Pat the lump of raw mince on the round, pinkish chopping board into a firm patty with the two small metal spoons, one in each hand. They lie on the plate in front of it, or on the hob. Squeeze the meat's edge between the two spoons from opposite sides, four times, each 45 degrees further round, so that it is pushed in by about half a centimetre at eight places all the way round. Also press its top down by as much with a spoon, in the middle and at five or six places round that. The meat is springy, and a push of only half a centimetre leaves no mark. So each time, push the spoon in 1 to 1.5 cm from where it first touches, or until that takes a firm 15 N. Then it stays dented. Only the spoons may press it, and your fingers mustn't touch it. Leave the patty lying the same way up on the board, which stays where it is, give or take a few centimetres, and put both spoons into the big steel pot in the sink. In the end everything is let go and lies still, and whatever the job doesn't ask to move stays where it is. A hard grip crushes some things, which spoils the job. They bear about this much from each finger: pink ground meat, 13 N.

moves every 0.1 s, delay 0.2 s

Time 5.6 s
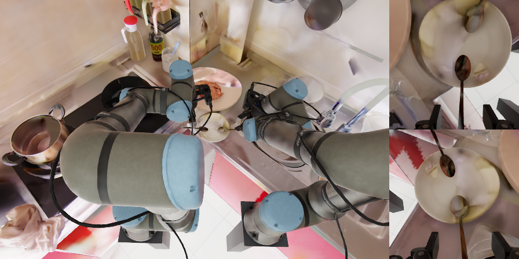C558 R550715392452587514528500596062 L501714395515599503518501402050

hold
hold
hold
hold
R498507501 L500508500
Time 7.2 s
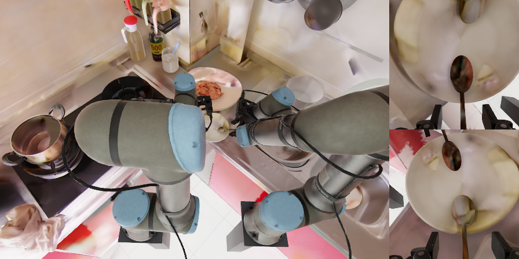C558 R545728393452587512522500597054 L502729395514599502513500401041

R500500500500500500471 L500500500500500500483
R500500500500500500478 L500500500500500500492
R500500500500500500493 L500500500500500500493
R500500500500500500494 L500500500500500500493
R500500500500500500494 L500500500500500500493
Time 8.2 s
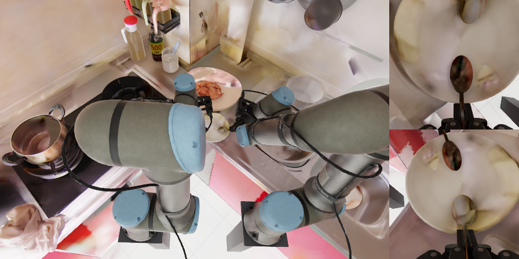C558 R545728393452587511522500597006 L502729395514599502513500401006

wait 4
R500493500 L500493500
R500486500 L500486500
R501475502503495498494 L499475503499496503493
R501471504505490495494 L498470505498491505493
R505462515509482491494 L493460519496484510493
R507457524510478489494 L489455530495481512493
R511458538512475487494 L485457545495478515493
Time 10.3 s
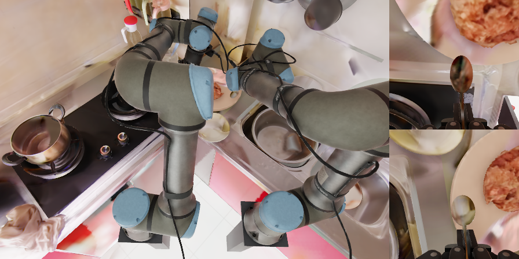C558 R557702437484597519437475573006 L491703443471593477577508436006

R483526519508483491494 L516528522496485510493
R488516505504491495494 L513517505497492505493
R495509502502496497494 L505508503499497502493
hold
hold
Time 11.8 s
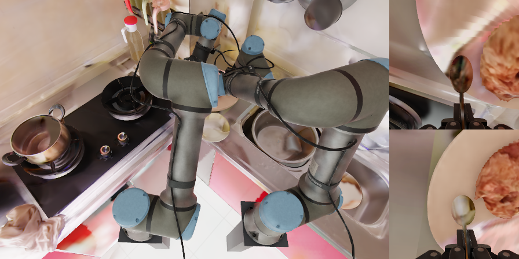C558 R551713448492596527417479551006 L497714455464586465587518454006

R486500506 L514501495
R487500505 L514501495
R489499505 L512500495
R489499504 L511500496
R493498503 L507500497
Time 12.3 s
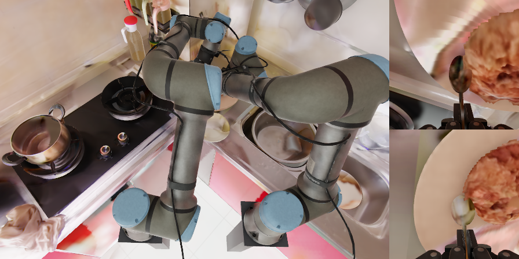C558 R546715450493596526417480552006 L502715453464586465587518454006

R496499502 L504501498
R498499501 L503501499
R498499501 L502501499
R498498501
R498498501
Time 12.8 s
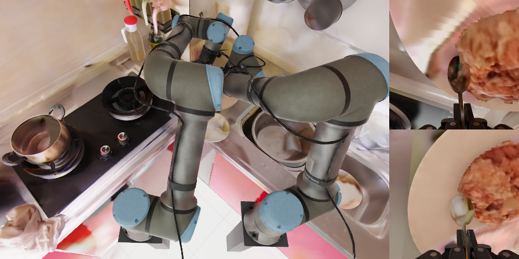C558 R544715451493596526417480552006 L504715452464586465587518455007

R498498501
R498499501
R498499501
R498499501
R498499500
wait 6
R507497497 L488498504501499499493
R515495495 L476496508502499499493
R517495502500494500494 L474495502502493498493
R513496512499490500494 L482495493501487498493
R503498526499482499494 L494495479500476496493
R497500533498479499494 L499495472500470495493
R489502537498476498494 L506496467500466494493
R486504535498477498494 L510498468501466494493
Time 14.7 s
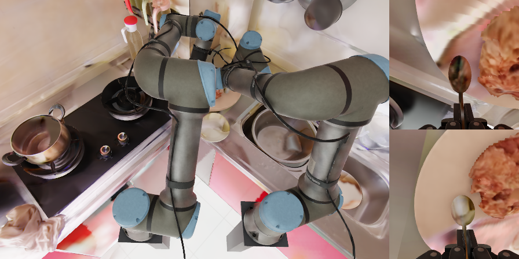C558 R548713454490596524412480543006 L497714450472588461593515468007

R485504527499480498494 L512500475501472495493
R487504521499484498494 L511500482501477496493
R488503508499491499494 L511500494501487498493
R487503501499496499494 L512501500501493499493
R487502494 L512501506
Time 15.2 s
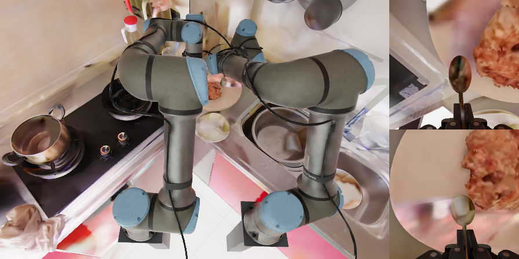C558 R542715469486597518402484510006 L502713437502589455598506517007

R488501494 L512501507
R490500494 L509500507
R490499494 L509501506
R494499496 L505501504
R497499498 L502501503
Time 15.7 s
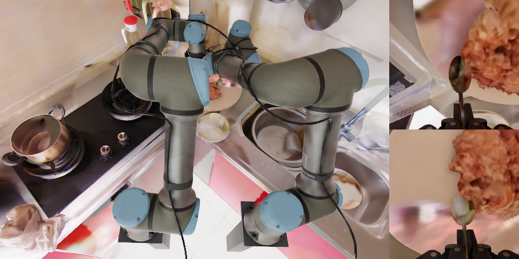C558 R537716468486598517402484508006 L507713438504590456598506520007

R499499499
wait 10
R509497503 L491498497
R520495507500501501494 L481496492500501500493
R518495512500495500494 L484496488499495499493
R507497514499490500494 L493497488498489497493
R491499517498480499494 L509498488497478494493
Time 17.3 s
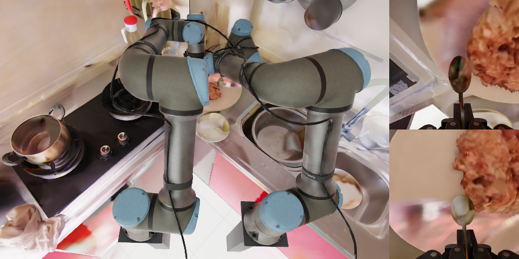C558 R540715468486598517402484508006 L504713437504589455598506520007

R485500518498477498494 L514497488497472492493
R479501518498473497494 L519497490497468492493
R477502516499473497494 L519498491498468492493
R475502513498472498494 L521500494498468492493
R474504510499473498494 L521501495498468492493
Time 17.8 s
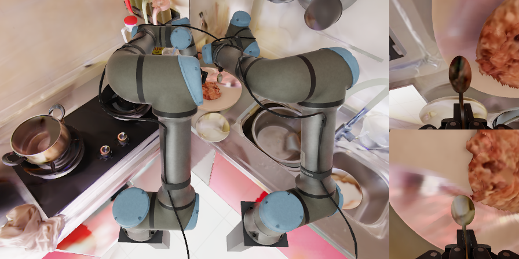C558 R535714476484598509404486477006 L509712431529586457584498554007

R477503506499477498494 L517502498499473493493
R481504503500482498494 L513502499499478495493
R488502496499489499494 L509502506500487497493
R491503490500494499494 L507502511500493498493
R495501486 L504501514
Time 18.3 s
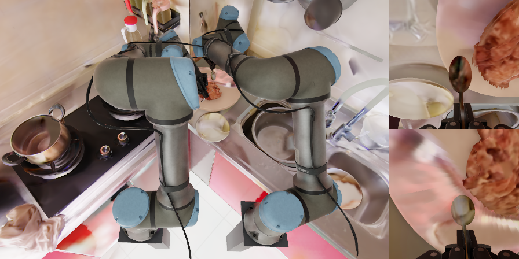C558 R525716480485599502417488445006 L518713429553580473554493584007

R495499486 L503501514
R497498489 L502500513
R497498490 L502500512
R498498494 L501500507
R499498497 L500500504
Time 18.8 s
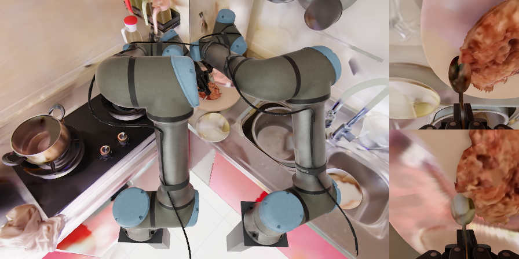C558 R523717475485599502419489442006 L520713434555579475551492586007

L499500502
L499500502
L499500502
L499500502
L499500502
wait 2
R505498509502502502494 L495498490501501502493
R509496519505504504494 L490496479502503504493
R504495520507495504494 L494495477501496502493
R495498513507484503494 L502496485499487497493
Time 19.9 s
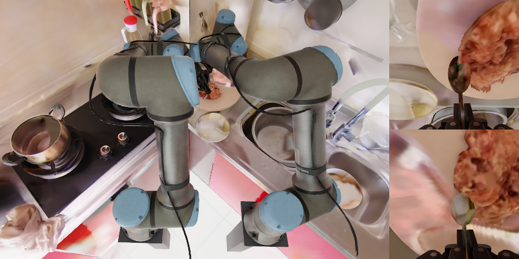C558 R523716475484599503419489443006 L519713434554580475551492585007

R483499503508469502494 L513497494497475493493
R476499499510462503494 L517496497497471491493
R474499495510459503494 L521497500498469492493
R475500493510460504494 L521498502499469492493
R477501492509462504494 L522500503500470494493
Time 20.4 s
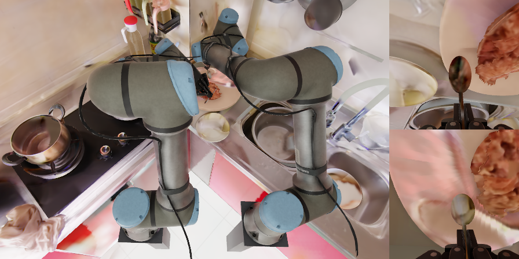C558 R518714479477597509445494417006 L523711429564576490525491596006

R477503491508463505494 L523501503500471495493
R482503491506470504494 L520502503500477497493
R486504492504477504494 L516502504500481498493
R496504488502487502494 L505504508500490500493
R503505484501493501494 L499504512499494500493
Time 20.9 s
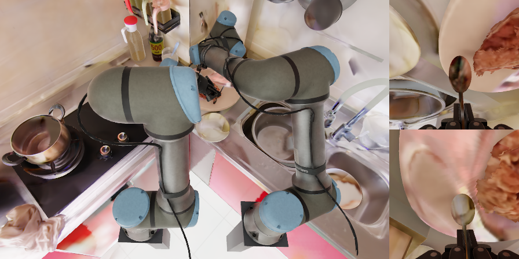C558 R509714475467594505494504400006 L532710430569570518484490598007

R509504482 L493504514
R509501484 L493502513
R508500487 L493501511
R508501488 L494501510
R505501494 L496501506
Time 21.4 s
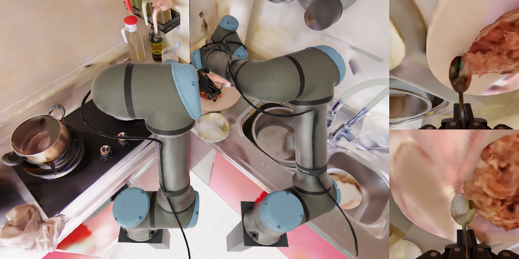C558 R509715468465593503506506400006 L532711436567570524474491596006

R504501497 L498501502
R502501500
R502501500
R502501500
R502501500
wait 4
R496499505500499501494 L505498491501499499493
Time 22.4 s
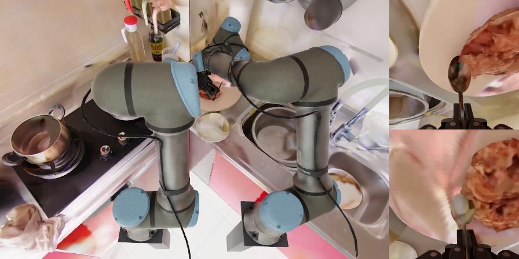C558 R510715466465593503506506400006 L531712438567570524474491596007

R491497510500497502494 L511497482501497497493
R494487510497511503494 L503497477501507501493
R501479505495526504494 L491499480500518505493
R512476499493539504494 L479499487500528509493
R517477498493540504494 L477501492500528509493
R523485497493540503494 L477502502500528509493
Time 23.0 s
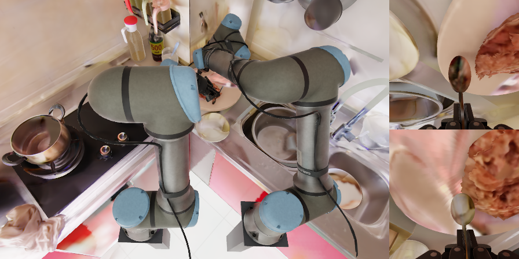C558 R509711468462593505494502400006 L531711431567571520482490598007

R525489498493539503494 L479503508500527509493
R525501498493539503494 L485504512499523507493
R522508498493539504494 L490504510500519506493
R513517499496525503494 L496503506500510503493
R505519500499511501494 L499501503500504501493
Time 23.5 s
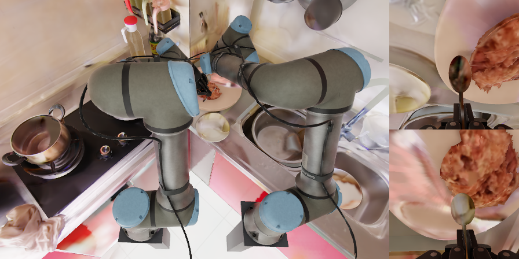C558 R520706466465592519432489427006 L520713432558581491528491596007

R500515501
R499510500
R500493499 L494500498
R500480498 L486500495
R506478489 L472499508
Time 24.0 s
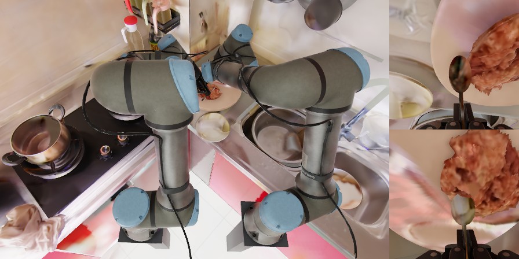C558 R522711466467592522422487439006 L519713433556582487534492594007

R511483483 L464498523
R513499482 L475498531
R509506488 L492499525
R503515495 L505500513
R501518498 L505500506
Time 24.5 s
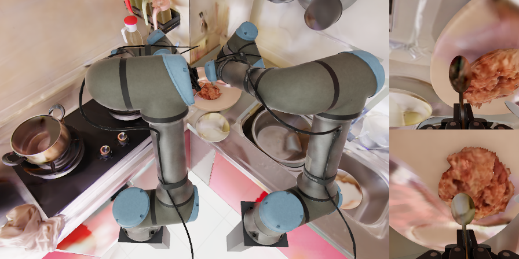C558 R526706460467592522422487439006 L509712440556582487534492594006

R499514501 L503500500
R499510500
R499505500
R499503500
R499502500
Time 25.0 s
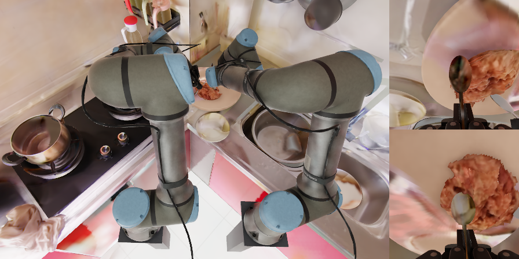C558 R527711459467592522422487439006 L510712443556582487534492594006

hold
hold
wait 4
R500488500 L498493499
R500476500 L495486498
R511470506498499498494 L502477501499498500493
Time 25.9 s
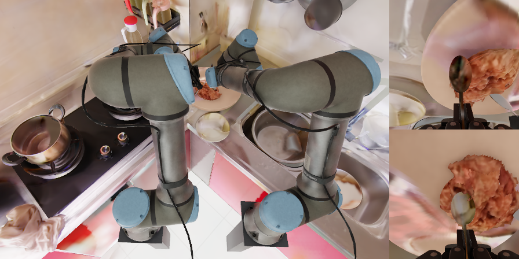C558 R526712459467592522422487439006 L510712443556582487534492594006

R522473512497498496494 L509473505497496499493
R546481505494497492494 L522479510495495499493
R560486494493497490494 L527487511495495499493
R568494478492497488494 L529505511495495499493
R565497471492497488494 L524515509495494499493
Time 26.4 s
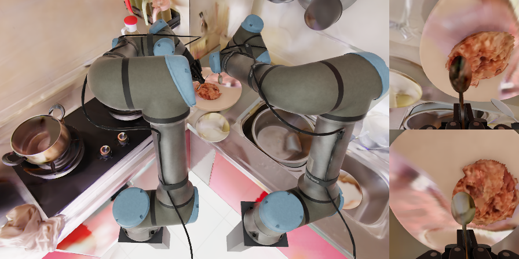C558 R536703460472595515423487438006 L514704444558580486529496596006

R562505461492496488494 L514521506497496499493
R561508459492496488494 L506519503
R559512457492496488494 L500513500
R558514457492496488494 L499509499
R557516457492496488494 L500494498
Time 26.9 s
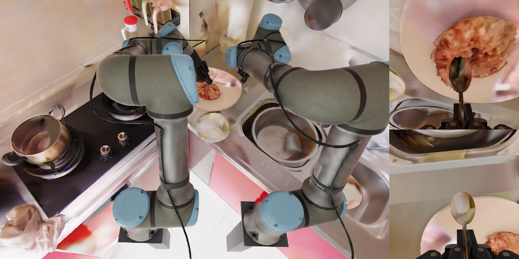C558 R564705444489599500425492435006 L522709447559579486524500597006

R557518458492496488494 L501483498
R556521459492497488494 L514480495
R556525460492496488494 L526485494
R554530461492496488494 L527499493
R553533463491496488494 L519507495
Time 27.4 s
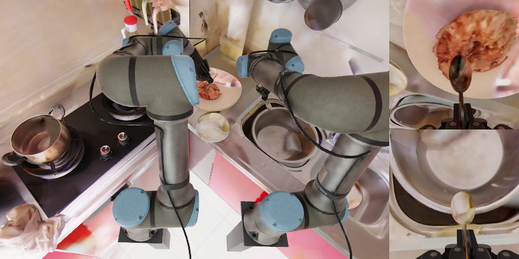C558 R588714424508599486428496431006 L525706446559579485524500597006

R549540467491497488494 L508516497
R547546469491496488494 L504520498
R540553473492496488494 L500516499
R536557476492496488494 L499510500
R526551483493497490494 L499493500
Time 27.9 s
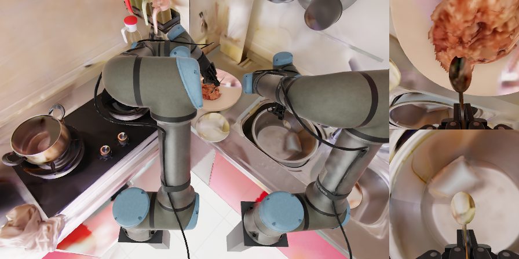C558 R609731408527593473432498427006 L531710444559579486524500597006

R519543487494498491494 L498480501
R509529494497499495494 L494478511
R504522497 L489484522
R501512500 L489500522
R501508500 L492508515
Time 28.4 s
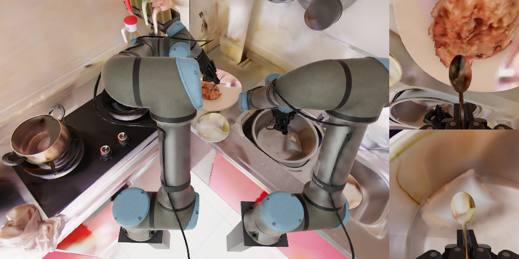C558 R618751401539585466434500425006 L530705446559579485524500597006

R501503500500500500524 L496515506
R501501500500500500524 L498515504
R501499500500500500524 L499512501
R501499500500500500513 L499508500
R498487503500495501500 L498494500
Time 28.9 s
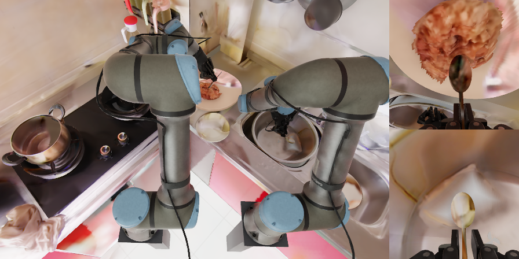C558 R618754401539585466434500425017 L528708452559579486524500597006

R494474505500491501500 L497484500
R489453506500484502500 L488482504
R486442505500481502500 L479486509
R484434502500478503500 L479499510
R484434500500478503500 L485508507
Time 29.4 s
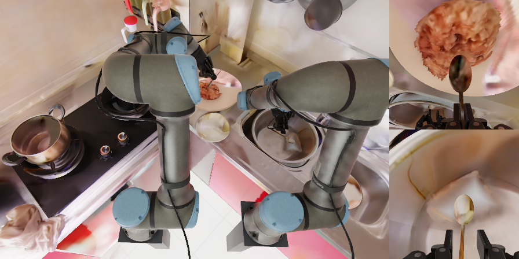C558 R616743403542586471444498417030 L526705453559579485524501597006

R485435495500478503500 L493517503
R485435493500479503500 L496518502
R486436489500479503500 L499515500
R486436487500479503500 L499509499
R486436484500478503500 L499493499
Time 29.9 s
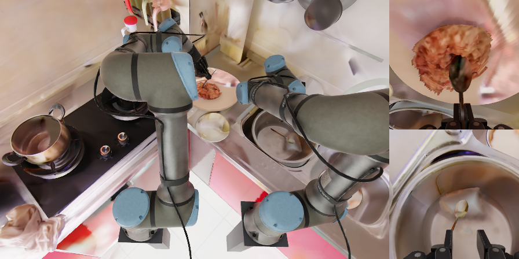C558 R609714402545588485475496403030 L521709455559579486524500597006

R486436483500478503500 L499481499
R487437481500478503500 L499471499
R487437480500478503500 L499469500
R487438478500478503500 L499480500
R486439477500478503500 L499490501
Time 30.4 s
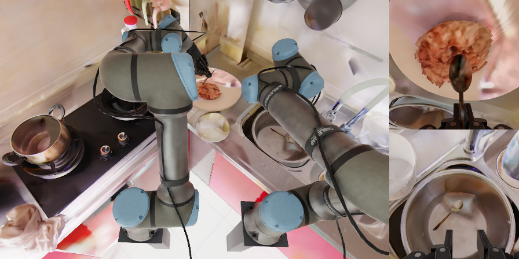C558 R602686394543590500509496401030 L521704455559579485524501597006

R487439475500478503500
R487439474500478503500
R488439473500479503500
R487440473500479504500
R487441471500478504500
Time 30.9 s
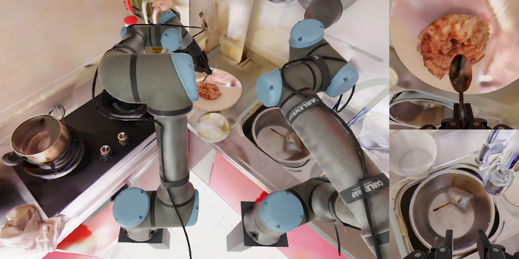C558 R596659383536592513542496410030 L521701455559579485524501597006

R488441470500478503500
R490451474500482502500
R492460479500486502500
R496480489500492502500
R498491495500496501500
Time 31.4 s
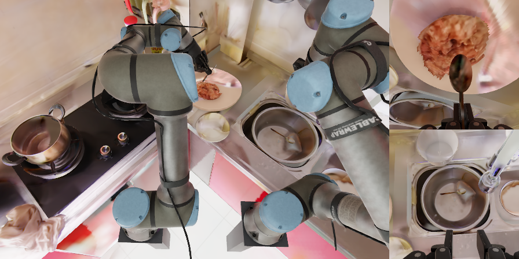C558 R591635372527594523567499426030 L521700455559579485524500597006

hold
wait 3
L500508500499500498493
L500515500499500496493
L501522500499500495493
L501523500499500494493
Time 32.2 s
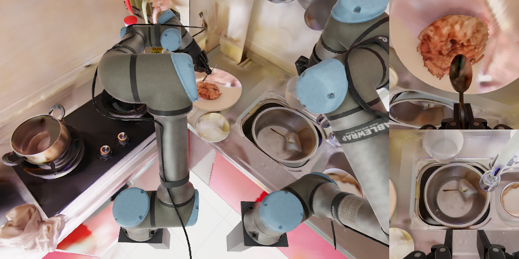C558 R590630369524594524572500431030 L521701455560578485524500597006

L501523500499500496493
L500522500
L500516499
L500510499
L500494497
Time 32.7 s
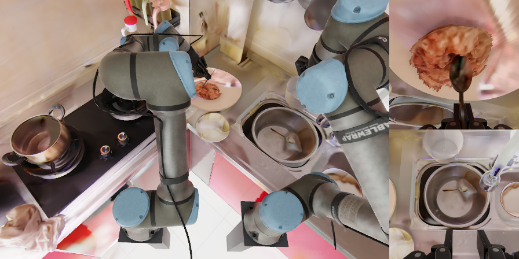C558 R590630369524594524572500431030 L521710456565575485524499597006

L501481497
L502479486
L504485477
L504502475
L503511483
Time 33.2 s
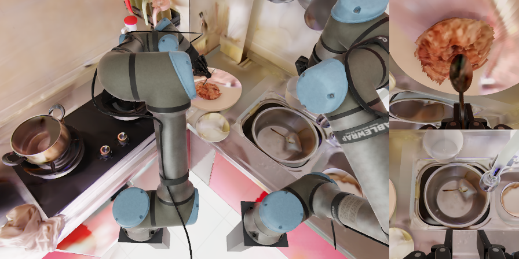C558 R590630369524594524572500431030 L521705453565575484524500597006

L502519492
L501520495
L501514499
L501510499
L501493500
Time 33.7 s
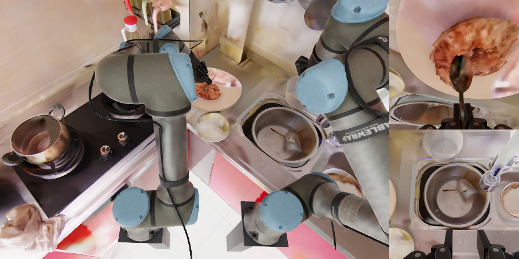C558 R590630369524594524572500431030 L522710447565575485524499597006

L502481500
L510479507
L518486514
L518502515
L513513510
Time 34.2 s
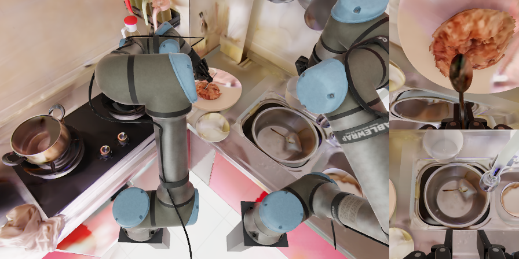C558 R590630369524594524572500431030 L523705449565575484524500597006

L506519504
L504518502
L501512499
L501509499
L500493498
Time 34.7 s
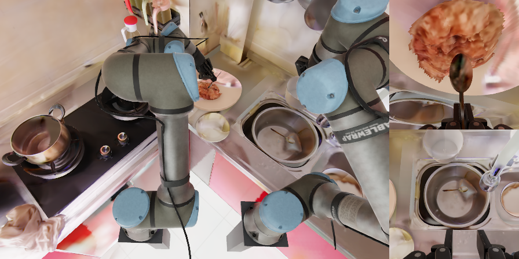C558 R590630369524594524572500431030 L528709452565575485524499597006

L500480499
L500467499
L501462501
L501475500
L501489500
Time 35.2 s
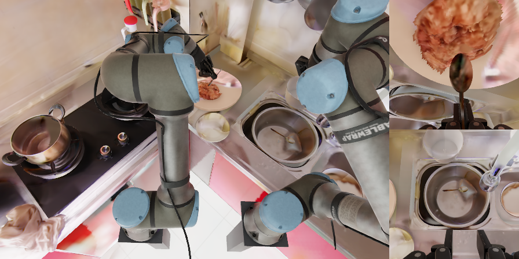C558 R590630369524594524572500431030 L528703452565575484524500597006

hold
hold
L513501491499498503493
L525501484499496506493
L545501471498493511493
L555501466499492513493
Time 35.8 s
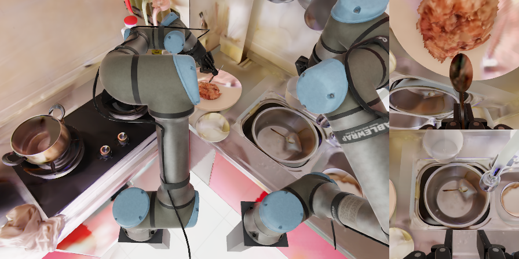C558 R590630369524594524572500431030 L530698451564576485522501597006

L564503460498490515493
L563504461499490515493
L563507461498490515493
L563508462499490515493
L563513462498490515493
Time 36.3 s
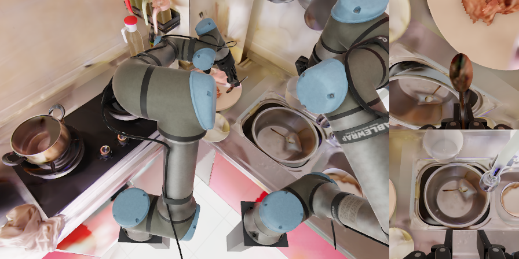C558 R590630369524594524572500431030 L555699434548587491508505600006

L562516463498490515493
L560522464498490515493
L559526465499490515493
L556535467499490515493
L553541468498490515493
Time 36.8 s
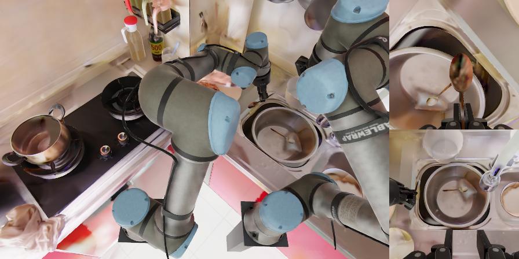C558 R590630369524594524572500431030 L582706416527596496491507599006

L544552471498490515493
L537559474498490515493
L525568481499490515493
L517572485498490515493
L507563492499492513493
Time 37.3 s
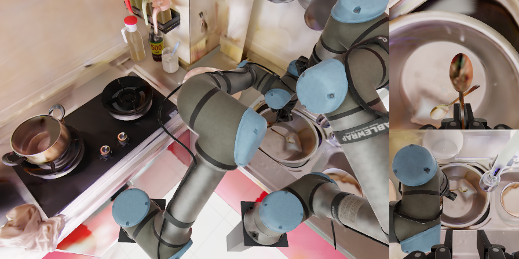C558 R590630369524594524572500431030 L602727402504600497474504596006

L502551495499494510493
L499533498499497505493
L499525499499498502493
L500514500
L500511501
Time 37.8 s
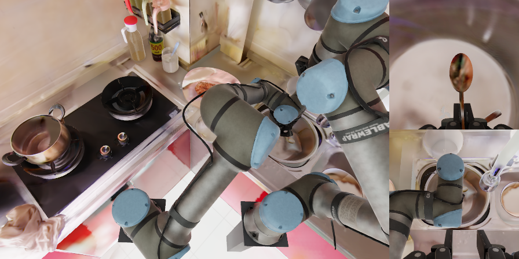C558 R590630369524594524572500431030 L604750399489599495464500593006

L500506500500500501523
L499504499500500501523
L500501500500500500523
L500501499500500500511
hold
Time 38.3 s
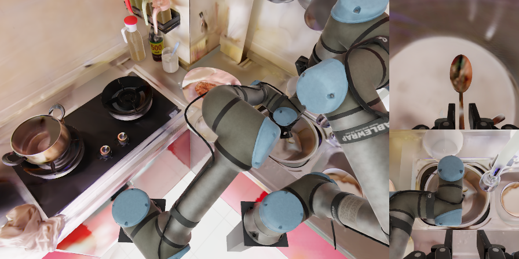C558 R590630369524594524572500431030 L604753399488599496464500593024

hold
hold
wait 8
L500488501
L501475501
L499453503
